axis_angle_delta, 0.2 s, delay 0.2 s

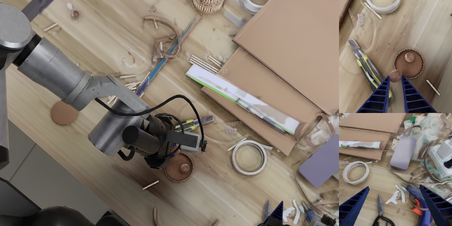R 344 -228 115, 76 19 -62, 23 -97 0, 103. L 285 108 60, 19 -37 -91, -89 -45 0, 24. Camera 171 32 1023, 19 14 -97, 61 -79 0

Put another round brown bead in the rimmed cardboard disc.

right position: 0.0 0.0 0.0; rotation: 0.35 0.59 0.72 0.2; gripper: 10.3
left position: -0.7 -1.5 -0.4; rotation: 0.17 0.24 -0.96 2.2; gripper: 1.3
